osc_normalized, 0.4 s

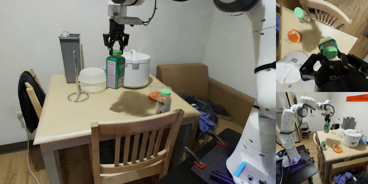R 663 155 343, 0 3 -100, 0 100 3, 58. Camera -60 645 531, 67 -61 -42, -65 -76 5

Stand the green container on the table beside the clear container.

[0.216, 0.185, -0.495, -0.007, 0.005, 0.006, 0.59]
